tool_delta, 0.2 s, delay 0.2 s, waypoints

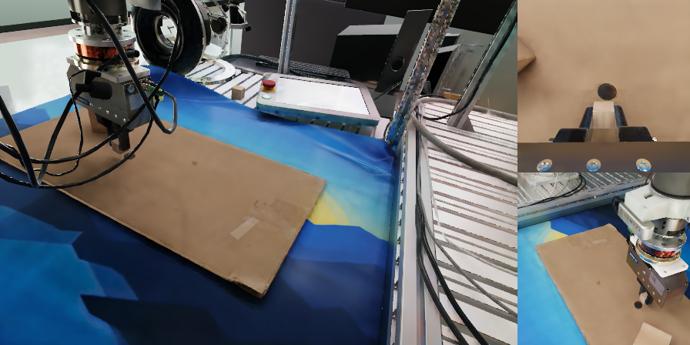R -218 310 478, 0 100 -1, 83 0 -56, 19. Camera 354, 7 58 81, 99 -12 0

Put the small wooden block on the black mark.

R514504508500500499491
